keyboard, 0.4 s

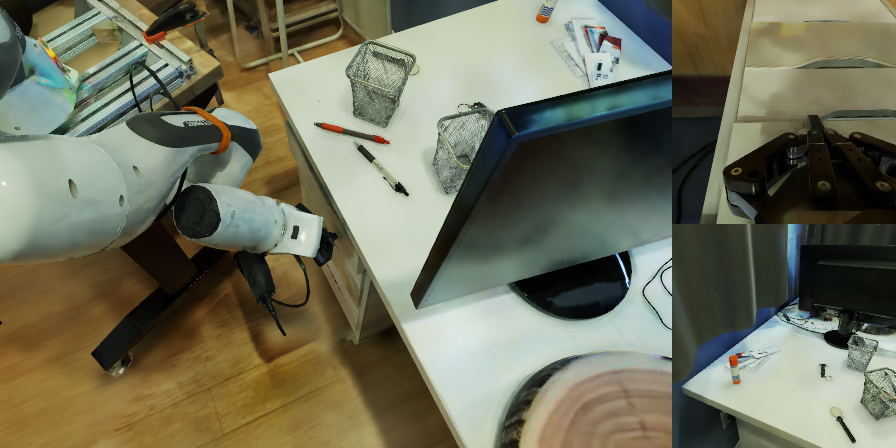R -7 760 355, 50 82 28, -46 -3 89, 0. Camera 626, 0 89 45, 100 -1 0

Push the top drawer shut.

> d16 w8
